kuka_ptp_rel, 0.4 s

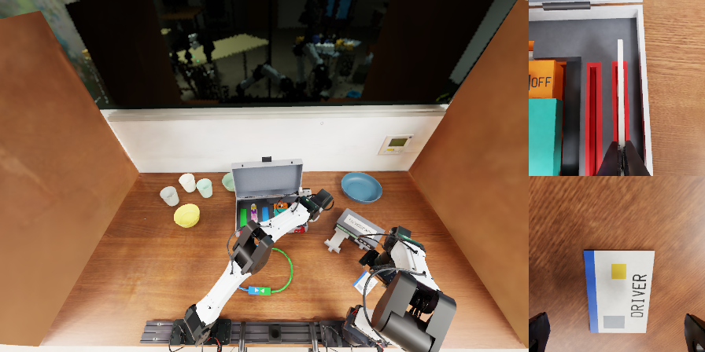R joints -35 79 45 -57 0 17, 171 -366 63, -1 0 -100, -78 -63 1, 77. L joints -49 143 129 -50 -29 -45, 446 -128 78, 60 4 -80, 6 -100 0, 3. Camera -75 20 878, 68 2 -74, 1 -100 -2

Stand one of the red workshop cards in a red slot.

L: PTP_REL {A1 -0.04, A2 0.02, A3 -0.96, A4 0.98, A5 -0.12, A6 0.03}
L: GRIP(0.0)
